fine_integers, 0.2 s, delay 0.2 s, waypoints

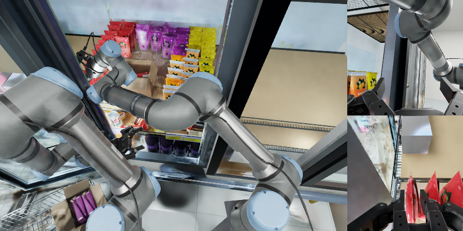R 680 451 133, 11 68 -72, 98 -18 -2, 27. L 332 144 148, 9 -92 38, -99 -6 9, 87. Camera -102 40 928, 56 -3 -83, -8 -100 -2
68009,45098,13346,-19528,-16174,-7622,2685,33168,14411,14813,10075,-8251,13709,8715

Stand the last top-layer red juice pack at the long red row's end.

68220,43867,18818,-19659,-16209,-7429,4824,33196,14474,14780,10080,-8136,13678,8720
